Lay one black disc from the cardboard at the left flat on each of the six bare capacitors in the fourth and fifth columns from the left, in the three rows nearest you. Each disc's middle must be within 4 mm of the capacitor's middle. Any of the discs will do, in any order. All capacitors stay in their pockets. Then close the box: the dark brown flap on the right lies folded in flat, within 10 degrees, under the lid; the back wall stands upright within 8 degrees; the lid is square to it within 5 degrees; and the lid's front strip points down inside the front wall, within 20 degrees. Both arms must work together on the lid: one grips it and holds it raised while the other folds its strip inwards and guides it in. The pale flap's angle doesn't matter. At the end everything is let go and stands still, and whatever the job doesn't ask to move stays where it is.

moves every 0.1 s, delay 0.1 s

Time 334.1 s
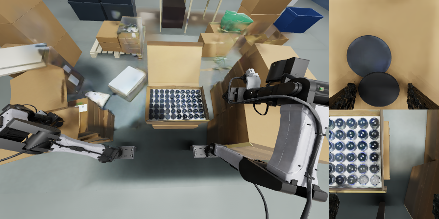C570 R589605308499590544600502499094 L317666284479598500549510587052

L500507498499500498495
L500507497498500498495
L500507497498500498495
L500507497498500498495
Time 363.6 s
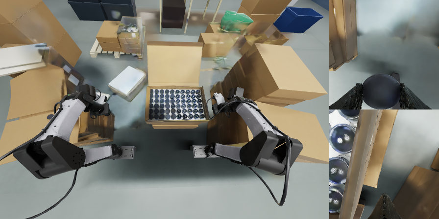C570 R594663313493596527596499527000 L405656302492599508599507515039

L550489508507509498500
L549489507507509498500
L548489507507509497500
L547489508507509497500
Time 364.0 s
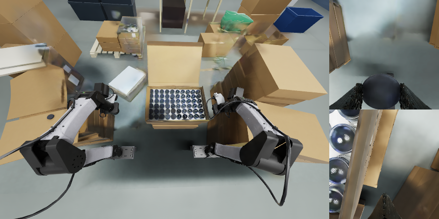C570 R594663313493596527596499527000 L419657304493599510600506503039

L547490509507509497500
L548490510506509497500
L549490513506509497500
L549489515506509496500
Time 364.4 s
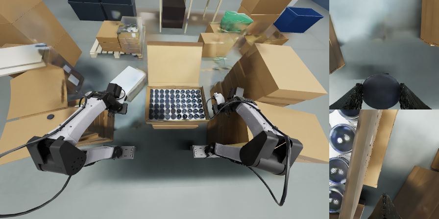C570 R594663313493596527596499527000 L433657305495599510600506492039

L550488515507510496500
L550487514507510496500
L550487514507510495500
L550487514506510495500
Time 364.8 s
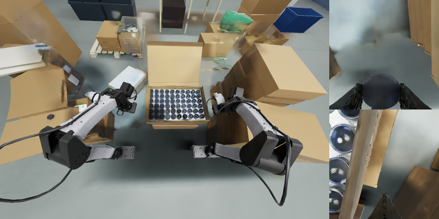C570 R594663313493596527596499527000 L447658308497599511598505480039

L551487513506510495500
L552487512505510495500
L553487511505510495500
L552487511505511495500
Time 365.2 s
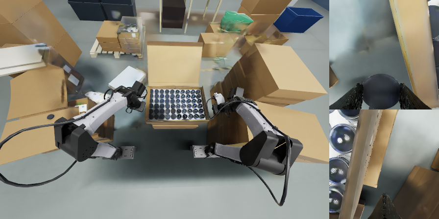C570 R594663313493596527596499527000 L461658312499599512595505470039

L551488509505511495500
L552487508504511494500
L553487508504511494500
L552486507503511494500
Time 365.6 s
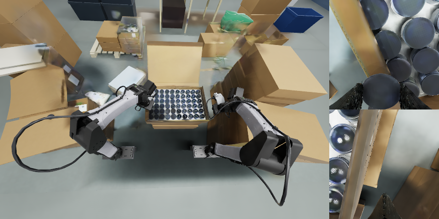C570 R594663313493596527596499527000 L475659315502599514591504460039

L552487505503512495500
L551487503502513496500
L550488500501513496500
L549488498500514497500
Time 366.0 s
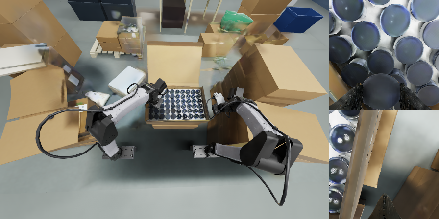C570 R594663313493596527596499527000 L490659320505598517587504451039

L549488497499514497500
L548488496499515497500
L548490495499515497500
L546493494498515497500
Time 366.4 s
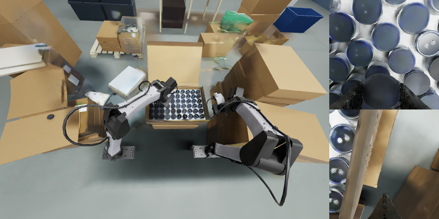C570 R594663313493596527596499527000 L504660324508598517582503442039

L544494493498514497500
L531493490498512498500
L522497488498509498500
L516500488499508497500
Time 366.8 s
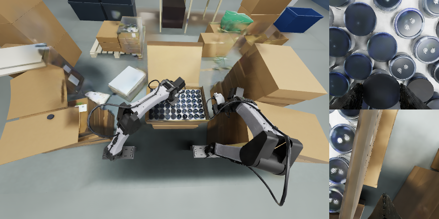C570 R594663313493596527596499527000 L516663326510598516576503435039

L517502491499507496500
L518502492500507496500
L519504492500506496500
L520502492501506495500
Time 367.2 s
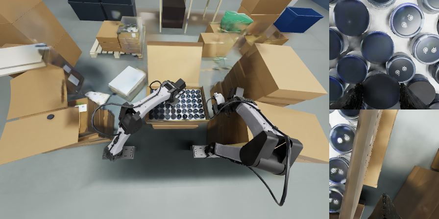C570 R594663313493596527596499527000 L516666325509599515574503433039

L519497493501506494500
L517497493501506494500
L515499493501505495500
L514501492501505495500
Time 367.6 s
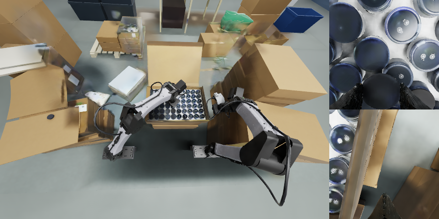C570 R594663313493596527596499527000 L518668326510598515573503432039

L514499492501505495500
L514495492501505495500
L515491493501505495500
L515489493501504495500
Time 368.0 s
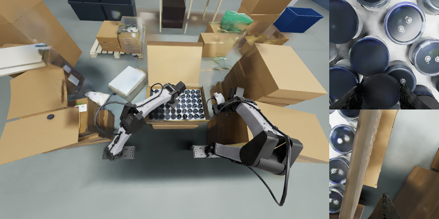C570 R594663313493596527596499527000 L518671325510598515573503432039

L514490492501504495500
L514489492501504495500
L514490492501504496500
L512489493500504496500
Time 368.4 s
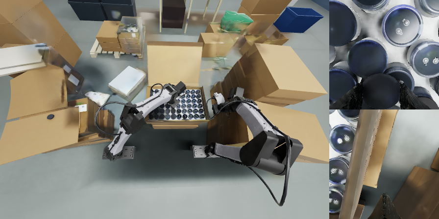C570 R594663313493596527596499527000 L519671325511598515573502432039

L508490495500503497500
L504490500501502497500
L501490502
L501490503
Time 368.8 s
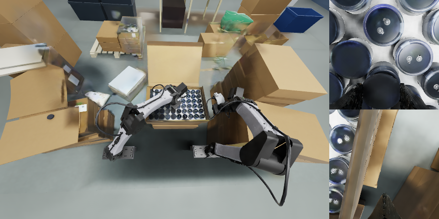C570 R594663313493596527596499527000 L521671323513598514571500429039

L500491502
L499491502
L499491502
L499494501
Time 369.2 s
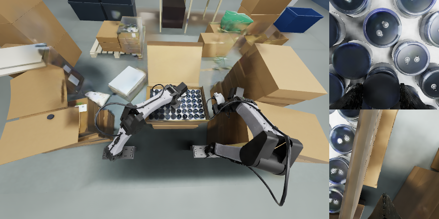C570 R594663313493596527596499527000 L522670323515598515570500429039

hold
L499502500
L498503500
L498503500
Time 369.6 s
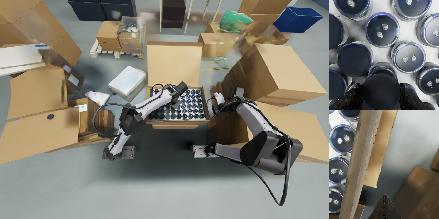C570 R594663313493596527596499527000 L522668323516598515570500429039

L499503499
L499503499
L499503500
L499502500
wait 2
R488502504 L501505499
R478504507 L502508499499500501500
R479504506 L502508499
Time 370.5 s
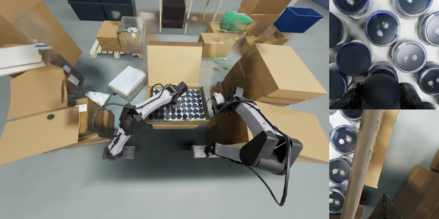C570 R592663314493596527596499529000 L521669323515598515570500429039

R482506504 L501511500499500502500
R486507503500504499500 L501515500
R488507502501504498500 L501516500498500502500
R489510500500504498500 L501516500498500502500
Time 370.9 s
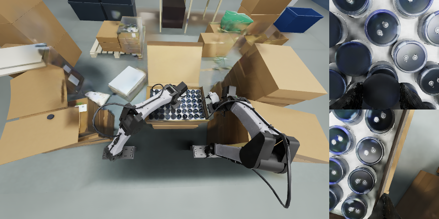C570 R584663315491596527595500531000 L521669323515598515570500429039

R493512499500504498500 L501516500498500502500
R494514497499504498500 L501516500498500502500
R495515496499504498500 L501516500498500502500
R497514496499504498500 L501514500
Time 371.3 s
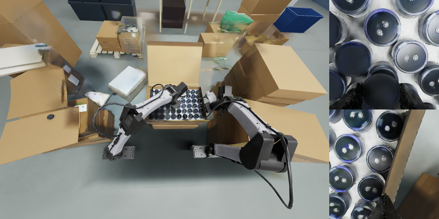C570 R581664316491596528595500531000 L521670323514598514570500429039

R498516495499503498500 L502507501
R499517495499503498500 L503500502
R499518495499503498500 L502498501
R501516495498503498500
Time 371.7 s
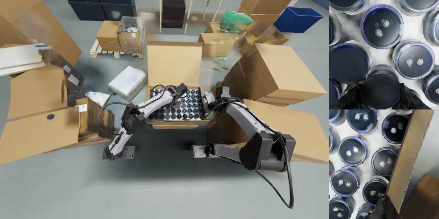C570 R579665316491595529595500530000 L521673323513598513570500429039

R502514495498503498500
R503513495498503498500
R503513495498503498500
R503513495498503497500
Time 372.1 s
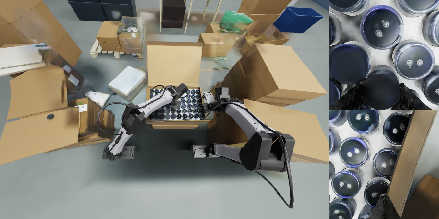C570 R578666316491595529595500530000 L522673323513598513570500429039

R503513495498502497500
R503512495498502498500
R504509496498502498500
R503505497
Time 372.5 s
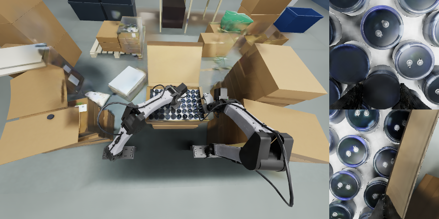C570 R578668315492595529596500529000 L522673323513598513570500429039

R502502499
hold
hold
hold
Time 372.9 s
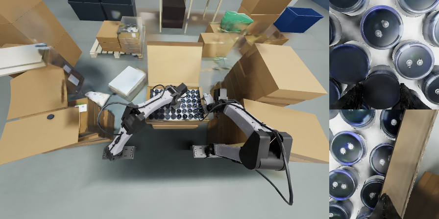C570 R579669315493596528596499527000 L522673323513598513570500429039

hold
R499489500 L500500500500500500514
R499478500 L500500500500500500506
R496464497 L501496500
R493450496502501501500 L501491501501500499500
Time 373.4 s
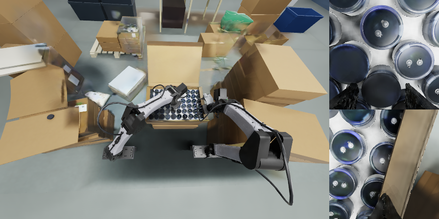C570 R579668314494596527596499527000 L522673323513598513570500429047

R491443494503502501500 L501489501502500499500
R482440483504505501500 L498481499
R474442471503507501500 L497471499500499500500
R466446460503509501500 L484457505500497495500
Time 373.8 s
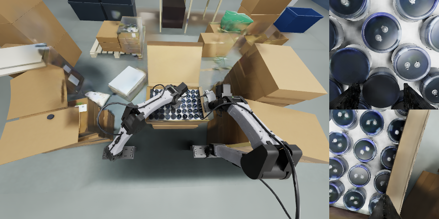C570 R575655313494595530596498526000 L523670324515598515570500429045

R465449456504512502500 L469451510500495492500
R471455460504514502500 L456460512499494489507
R477460464504515501500 L451463520501492486507
R482464470504516501500 L458469523504493483500
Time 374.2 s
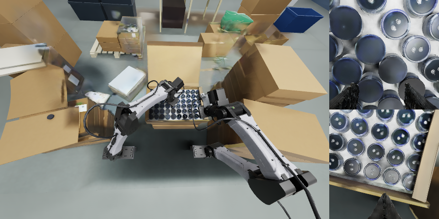C570 R561643301494594534597498522000 L515662326520597513573494432050

R483464471504515501500 L466475522505495482505
R484463471505515501500 L471478521506496481505
R485462472506515501500 L472478522507496481500
R486462472506515501500 L470475524507496480500
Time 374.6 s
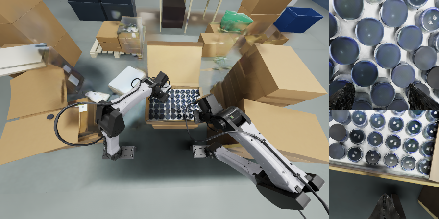C570 R551635292497593536599497515000 L501659331531594515578484440056

R488463473506516501500 L469473525508495479500
R492466476505516501500 L471473523508496480500
R499475483504514500500 L470473521508496480509
R505482489503512499500 L470473521509496480509
